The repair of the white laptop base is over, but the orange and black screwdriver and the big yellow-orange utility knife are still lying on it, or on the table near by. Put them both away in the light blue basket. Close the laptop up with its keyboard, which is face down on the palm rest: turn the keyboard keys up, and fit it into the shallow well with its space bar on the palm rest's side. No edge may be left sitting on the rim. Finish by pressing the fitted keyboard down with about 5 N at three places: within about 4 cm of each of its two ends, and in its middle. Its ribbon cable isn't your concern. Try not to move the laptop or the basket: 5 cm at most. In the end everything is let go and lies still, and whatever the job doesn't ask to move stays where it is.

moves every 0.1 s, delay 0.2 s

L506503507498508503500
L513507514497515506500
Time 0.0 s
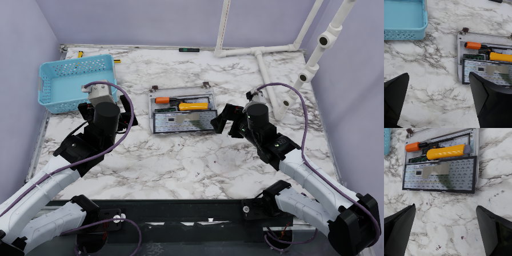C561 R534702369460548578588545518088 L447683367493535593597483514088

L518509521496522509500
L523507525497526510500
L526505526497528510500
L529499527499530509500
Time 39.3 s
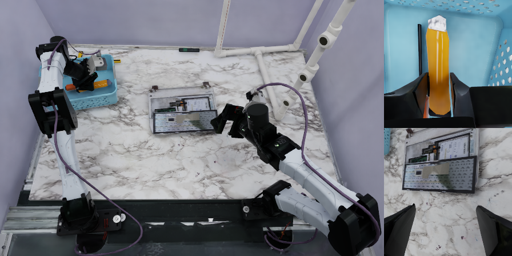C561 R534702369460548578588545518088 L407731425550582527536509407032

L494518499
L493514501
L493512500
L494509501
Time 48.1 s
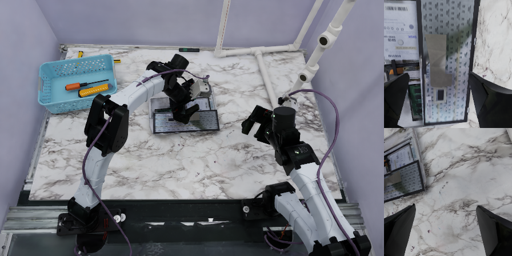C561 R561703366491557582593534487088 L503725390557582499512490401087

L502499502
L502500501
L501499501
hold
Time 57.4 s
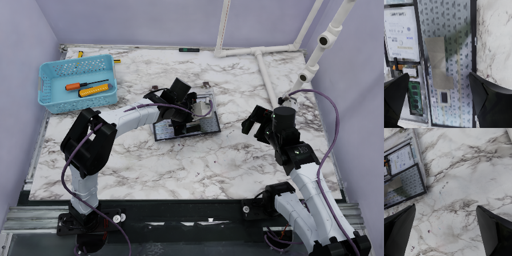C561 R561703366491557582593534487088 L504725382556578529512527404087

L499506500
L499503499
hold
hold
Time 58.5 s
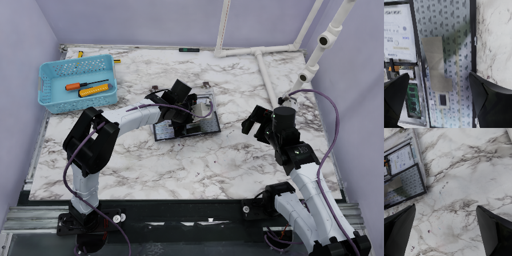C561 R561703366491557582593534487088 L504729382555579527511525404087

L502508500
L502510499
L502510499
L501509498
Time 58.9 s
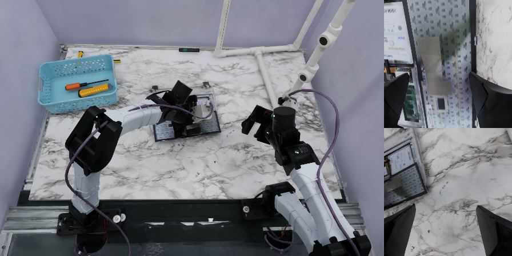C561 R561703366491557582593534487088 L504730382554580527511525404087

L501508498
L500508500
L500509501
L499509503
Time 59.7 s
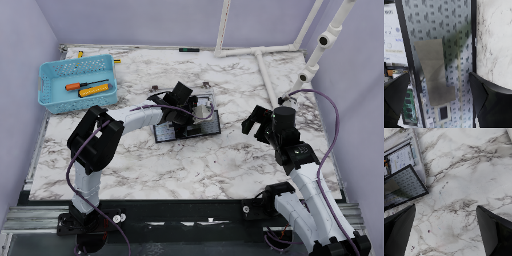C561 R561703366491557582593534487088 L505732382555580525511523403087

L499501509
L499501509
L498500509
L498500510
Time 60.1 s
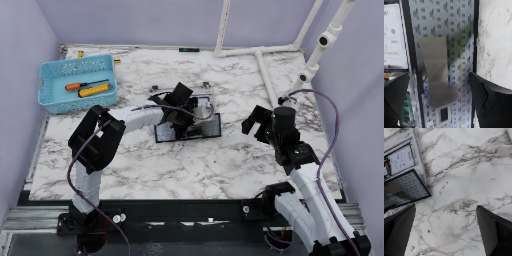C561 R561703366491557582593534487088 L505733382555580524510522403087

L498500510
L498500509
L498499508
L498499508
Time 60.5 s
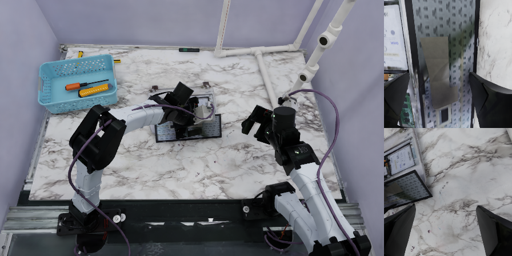C561 R561703366491557582593534487088 L506733382555580523510521403087

L498499507
L498498507
L498498506
L498498506
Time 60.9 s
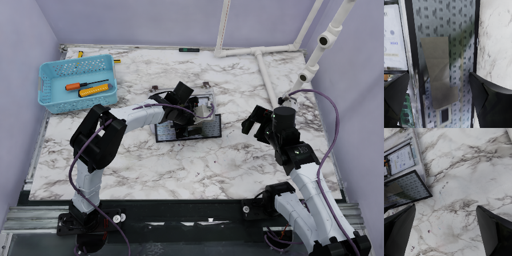C561 R561703366491557582593534487088 L506733382555580523510521403088

L498498506
L498498506
L499498506
L499498506
L499498505
L499498505
L499498504
L499498504
L499498504
L499498504
L499498504
L499498503
L499498503
L499498503
L499498503
L499498503
L499499500502499501490
L500500497502499501490
L500501494502499501481
L500502491502500501487
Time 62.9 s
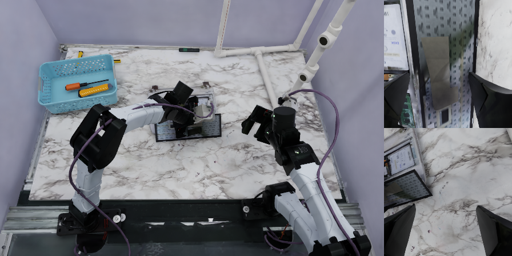C561 R561703366491557582593534487088 L506733382555580523511521403080

L500502488502500501481
L500503485502501501488
L500502482502500502483
L501501481501500502489
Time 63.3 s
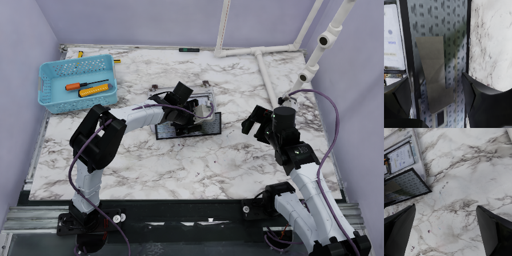C561 R561703366491557582593534487088 L506733382556579524512521403061

L501501477500500503482
L501504472499501503487
L501504467498502503481
L501506463496503503486
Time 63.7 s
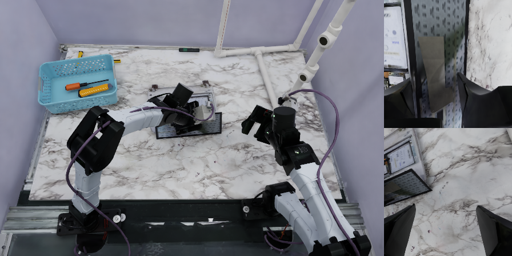C561 R561703366491557582593534487088 L506731382556577529514525404048

L501507459494503504481
L501510455493503504486
L500512454492503504480
L498513456491503504486
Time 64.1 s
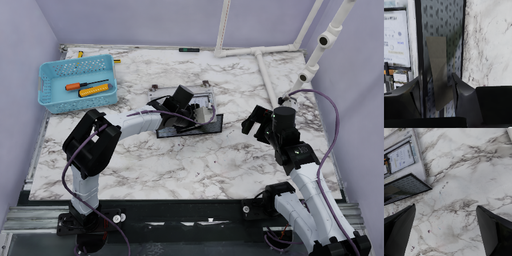C561 R561703366491557582593534487088 L507729380557576533515530406030

L498512457491503504490
L498511459491503504489
L498511457490503503490
L498511456490504503492
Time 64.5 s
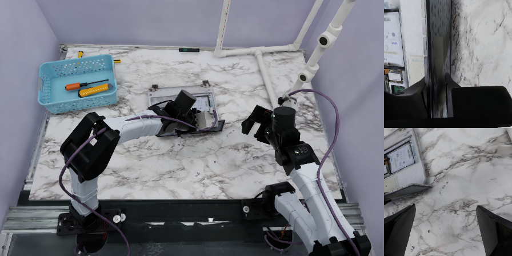C561 R561703366491557582593534487088 L508729376556576534515531406016

L498510460490504503500
L498510462490504503492
L498510463490504503493
L497509464490504503500
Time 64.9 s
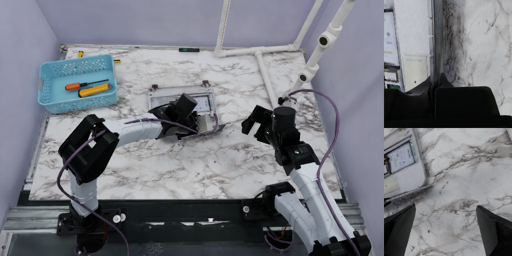C561 R561703366491557582593534487088 L508729374555576534515531406005

L497509465490504503500
L497509465490504503500
L497509465490504503500
L495509468490503503497
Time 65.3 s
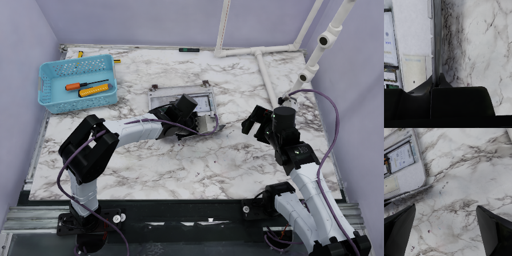C561 R561703366491557582593534487088 L508729373555576534514531406004

L497509472490503502497
L498508476491503502497
L498508481492503502497
L498508484493503502497
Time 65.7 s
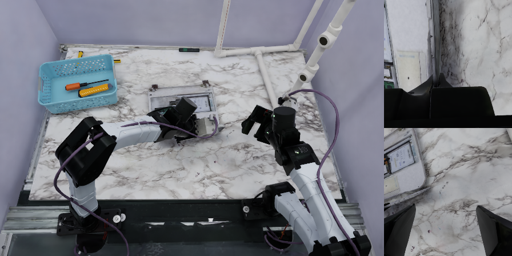C561 R561703366491557582593534487088 L507729370554577533515530406004

L498508487494503502497
L499507490495502502497
L499507492496502501497
L499507493497502501497
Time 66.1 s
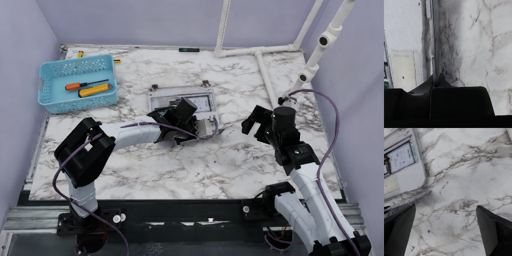C561 R561703366491557582593534487088 L507729368555578530514527405004

L499507494497502502497
L499507494497501502497
L499507495497501502497
L499506495497501502497
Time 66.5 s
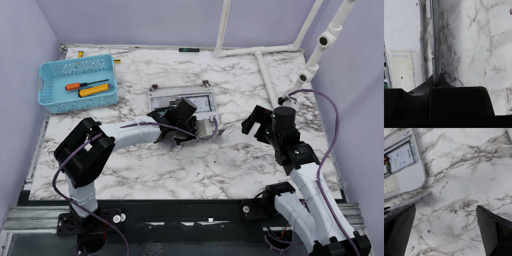C561 R561703366491557582593534487088 L507729367555578530514526405004

L499506495498501502497
L499506495498501501497
L499506495498501501497
L499506495498501501497
L499506495498501501497
L499506495
L499506495
L499506495
L500493494501501502497
L500481492505501503497
L501469491509500504497
L500457496513498504497
L499445513519496501497
L499436529524493499497
L502439539525492496497
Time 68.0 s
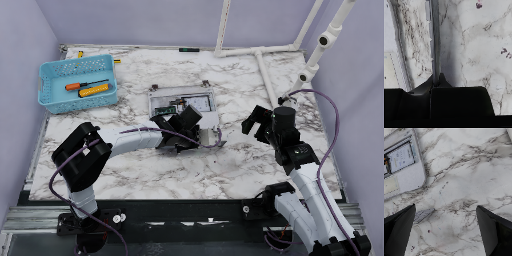C561 R561703366491557582593534487088 L507728355549584521504522403004

L508442544525492493497
L513445545524493490497
L513437557528494489497
L514437556528494488497
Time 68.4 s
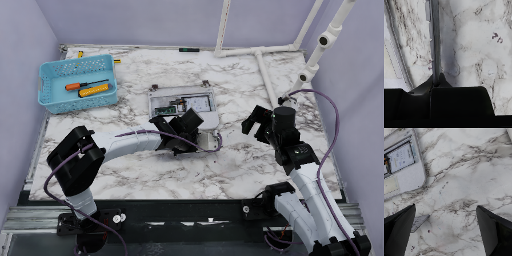C561 R561703366491557582593534487088 L503726354544587523503524403004

L515438555527494488497
L516441551525493487497
L516442549524493487497
L516442549524493486497
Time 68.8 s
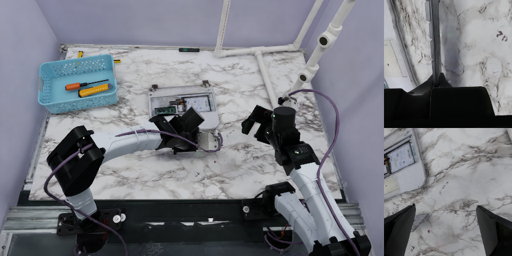C561 R561703366491557582593534487088 L503725355543587525500527404004

L516443549523493486497
L514438557527494487497
L512447551524494488497
L507457553523495492497
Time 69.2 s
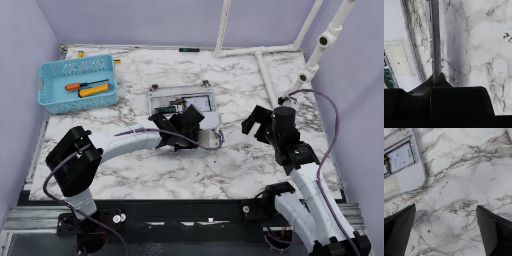C561 R561703366491557582593534487088 L505718360546583532503535406004

L503468552521497495497
L503475546518497496497
L502477553520497495497
L502481557521497495497
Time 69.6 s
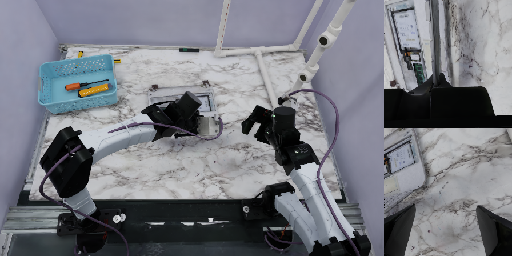C561 R561703366491557582593534487088 L504709371548576544505547412004

L505486549519498496497
L502490554519497495497
L501492556520498495497
L503492550518498494497
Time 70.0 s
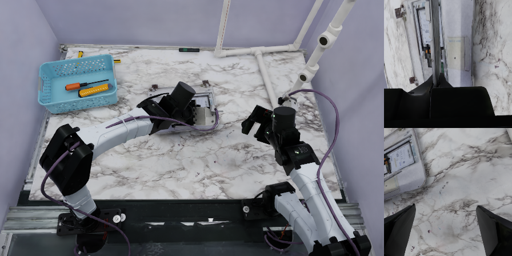C561 R561703366491557582593534487088 L502706380548571551505556417004

L500494553519498494497
L500497551519498494497
L501498547518499494497
L500504543515499494497
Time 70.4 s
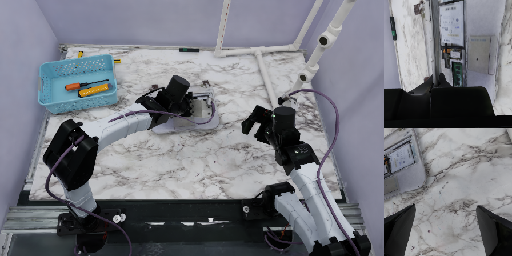C561 R561703366491557582593534487088 L500705392548564560507565425004

L500508536513500495497
L502510531511500496497
L503510524510500496497
L503512518507499497497
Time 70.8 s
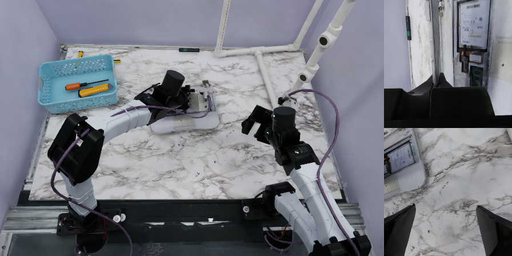C561 R561703366491557582593534487088 L498706401549558565508571430004

L504512514506499497497
L503514512505499497497
L503516511504499498497
L502516511503499498497
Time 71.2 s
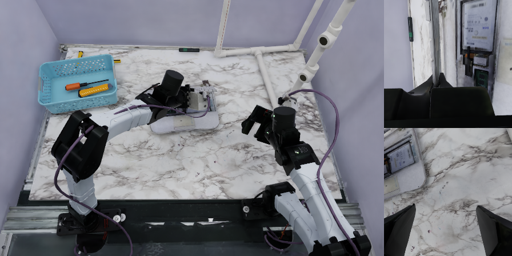C561 R561703366491557582593534487088 L498708403550557565508572431004

L501517510503498498497
L501515510503498498497
L501512511504498498497
L501509510505498497497
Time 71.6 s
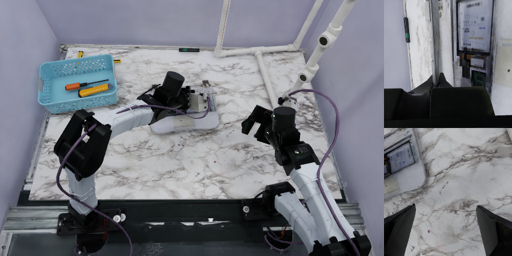C561 R561703366491557582593534487088 L499711403549559564506571430004

L501508510505498497497
L501507510505498497497
L501507510505498497497
L500506510505498497497
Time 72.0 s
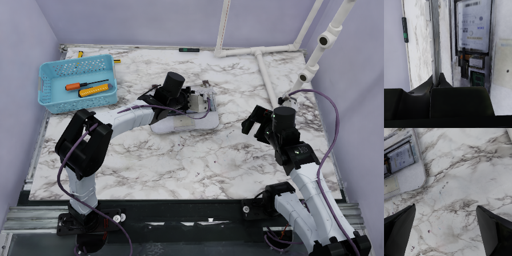C561 R561703366491557582593534487088 L499712404549559564506571430004

L501500509505498497497
L503491509506498496497
L505485509506499496497
L504486507505499497497
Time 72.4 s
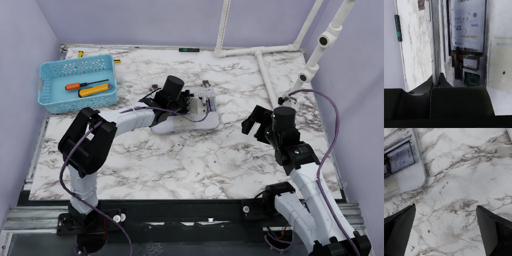C561 R561703366491557582593534487088 L498717404549559564507571430004

L502491504503499498497
L501494502
L500496501
L500497500
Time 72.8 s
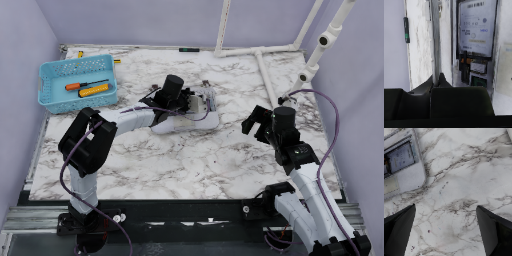C561 R561703366491557582593534487088 L499714406550555567509574433004

L501498499
L501498499
L501498499
L501498499
L501498499
L501498499
L501498499
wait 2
L499507501498500501497
L499515502497499502497
L499521503496499502497
L501527503496499503497
L500530504496499503497
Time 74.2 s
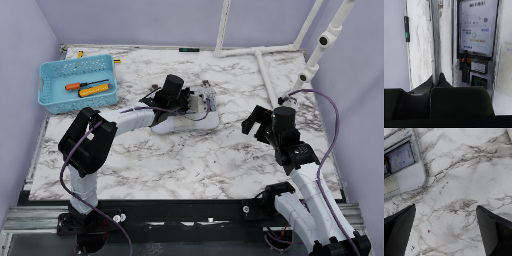C561 R561703366491557582593534487088 L499715406549556567509573432004

L500528504496500503497
L501522504497500502497
L501517504
L501512504
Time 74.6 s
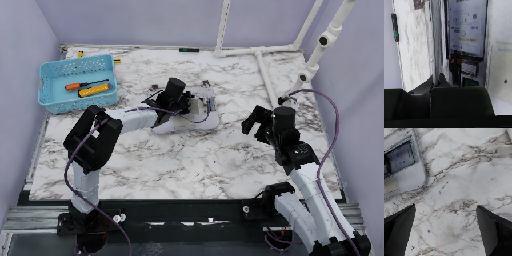C561 R561703366491557582593534487088 L498723406547560564507570429004

L501509504
L502507504
L502506504
L504507505
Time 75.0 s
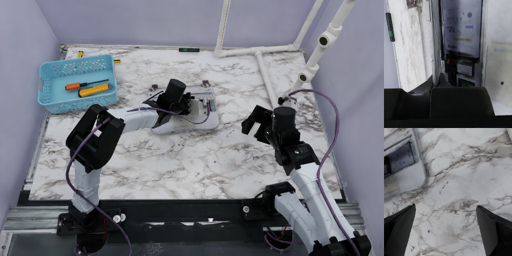C561 R561703366491557582593534487088 L498724406547561564507570429004

L506506505
L508503505
L509502504
L510502503500500498497
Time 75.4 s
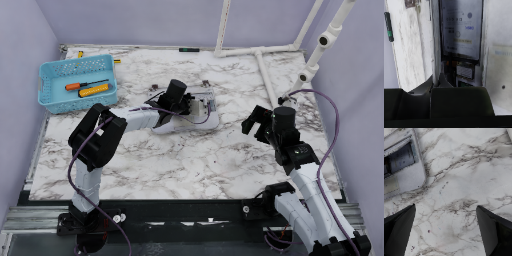C561 R561703366491557582593534487088 L499725407546561565507570429004

L510503503
L510503502
L512504501499501498497
L510504499
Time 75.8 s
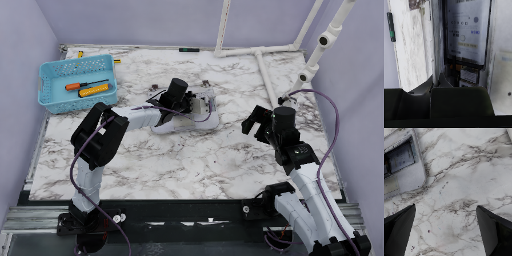C561 R561703366491557582593534487088 L500725409546560566509570429004

L509502498
L508502500
L506502501500502498497
L505502503500502498497
L504502504500502497497
L504502505500503497497
L504502505500503497497
L505502505500503497497
L505502505500503497497
L505502505500503497497
L505502505500503497497
L505502505500503497497
L505502504500503497497
L504503503500503497497
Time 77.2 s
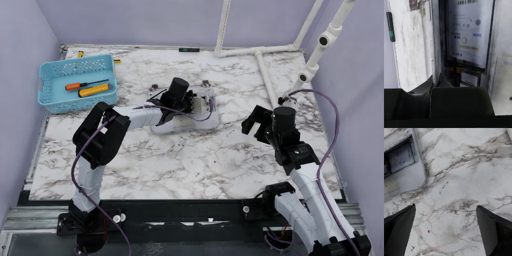C561 R561703366491557582593534487088 L500726410546560566510570429004

L504503502500503498497
L504503501500503498497
L504503501500502498497
L504503501500502498497
L504503501500502498497
L504503501500502498497
L504503501
L504503501
L504503501
L503501501500503498514
L502499500500503499506
L501498499500503499512
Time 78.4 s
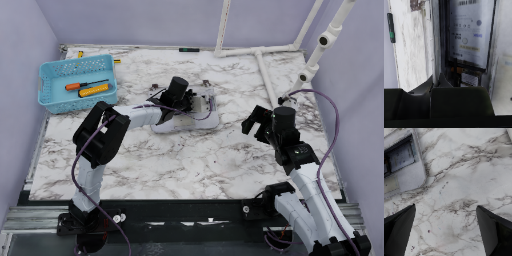C561 R561703366491557582593534487088 L500725410547560565510570429004

L499496495499502501500
L499495488496502501515
L500493482493502501510
L500495476490501501511
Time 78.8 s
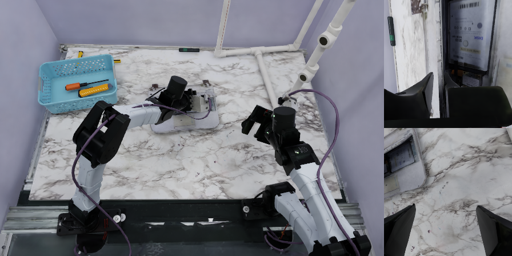C561 R561703366491557582593534487088 L501726411549559564511569429019

L500494472488500500505
L500494471488500500500
L500493472488500499500
L501495472488500499500
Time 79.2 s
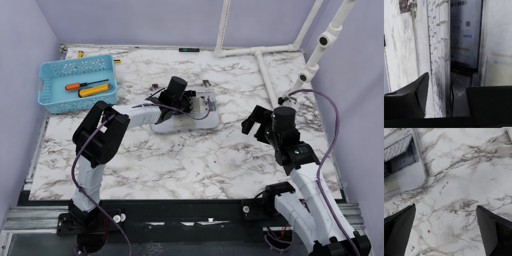C561 R561703366491557582593534487088 L501728407550564559511563423030

L502497473487501499500
L502495477490501500500
L502493477490501500500
L502494477490501500500
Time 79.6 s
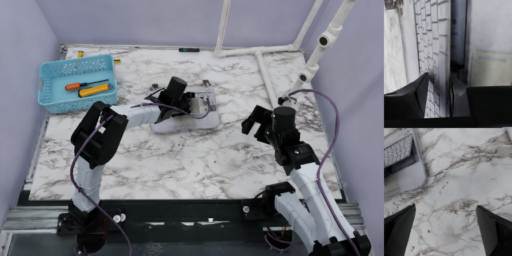C561 R561703366491557582593534487088 L501730403550568553512555417030

L501496476489501500500
L501497474488501500500
L501498473487502500500
L501499472486502500500
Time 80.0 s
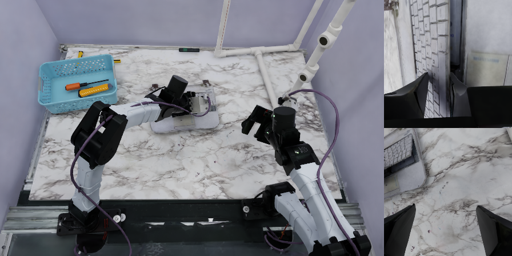C561 R561703366491557582593534487088 L501729402551570550514550415030

L500499474488502501500
L499499476490502501500
L497498479492501502500
L497496483495501502500
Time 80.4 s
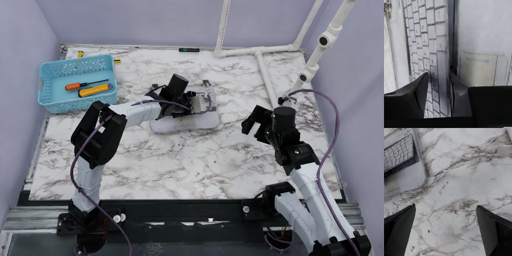C561 R561703366491557582593534487088 L502730399553573544514543411031

L497495485496501502500
L498494486497501502500
L498493488
L499493490
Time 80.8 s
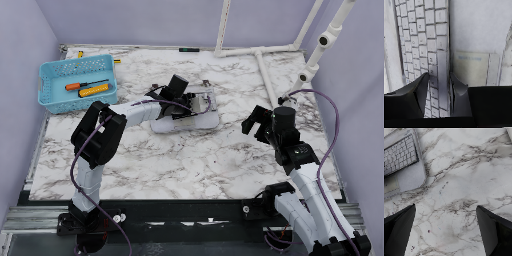C561 R561703366491557582593534487088 L502731397552575541513540409031

L501495493
L500501495
L499508496
L498509497
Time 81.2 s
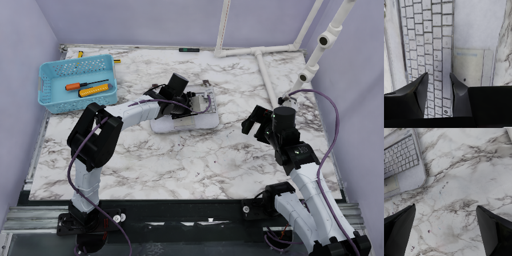C561 R561703366491557582593534487088 L502727396553574541513541410031

L498509498
L498508499
L498508499
L498508499
L498508499
L498508499
L499508495495499502490
L501508492492498503490
L502508489489498504482
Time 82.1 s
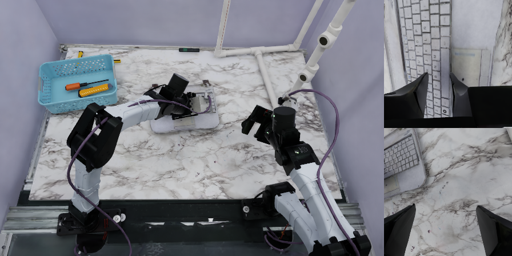C561 R561703366491557582593534487088 L502727395553575540513540409028

L506503489488498504489
L508496491489498503482
L507495491489498502490
L505496492491499502495
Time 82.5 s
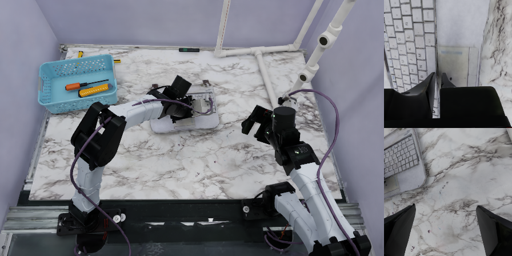C561 R561703366491557582593534487088 L502731391548581533513530406005

L503498494494499501500
L503498497496500500500
L504499500
L505500502
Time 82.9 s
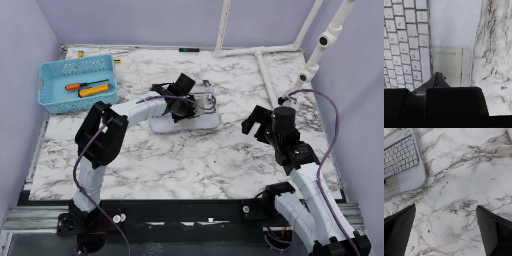C561 R561703366491557582593534487088 L502731389545585528514524404000

L506500503
L506501504
L506503504
L506502505
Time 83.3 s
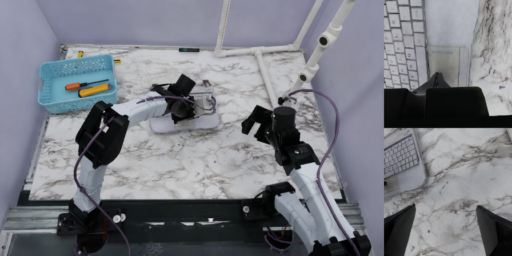C561 R561703366491557582593534487088 L502732389544585527514523404000

L506500505
L506499505501501497500
L506498505501501497500
L506498504501501497500
